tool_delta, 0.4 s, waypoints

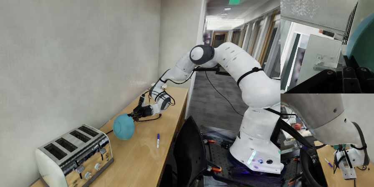R -69 432 769, -75 -13 -65, -24 97 9, 2. Camera 621, 0 34 94, 100 0 0

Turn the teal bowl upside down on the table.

R499525495514522521498
